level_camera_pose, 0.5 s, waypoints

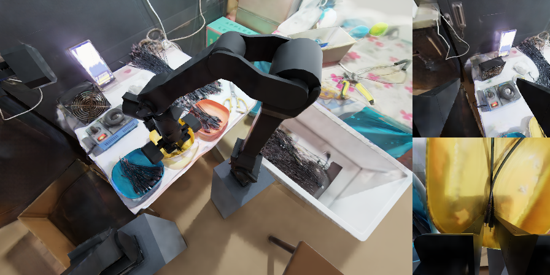R -97 492 244, 2 100 0, 73 -1 68, 12. L -387 228 250, -40 64 66, 85 -1 53, 86. Camera 509, 0 87 50, 100 0 0
R476623311502600500573499568012 L403557313460564566585499553086

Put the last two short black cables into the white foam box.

R476620311503600499572499569000
